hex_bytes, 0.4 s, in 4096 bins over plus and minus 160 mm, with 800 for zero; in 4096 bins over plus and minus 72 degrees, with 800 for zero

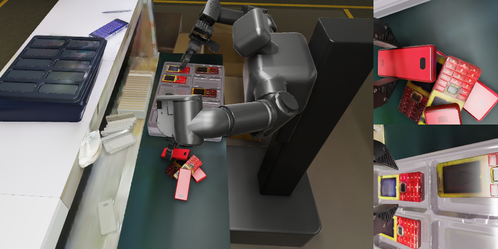R -29 925 1243, -46 88 6, -13 0 -99, 61. L -69 995 698, -15 99 7, -32 2 -95, 55. Camera 1032, 0 76 65, 100 0 0

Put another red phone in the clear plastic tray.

7B880076180080080071F7837FB5AF800800800A6B
